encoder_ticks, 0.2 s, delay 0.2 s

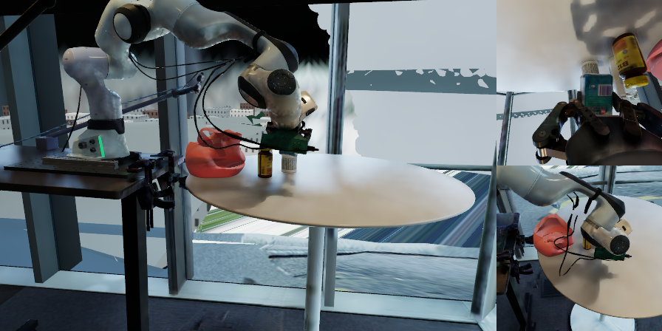R joints -37 55 22 -77 34 105 -117, 678 -57 122, 2 84 -55, -99 11 13, 60. Camera 728 -1220 289, -16 97 -21, 99 16 0
1622,2679,2295,1171,2438,3241,721,60

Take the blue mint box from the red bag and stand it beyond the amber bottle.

1619,2824,2316,1312,2430,3168,627,21
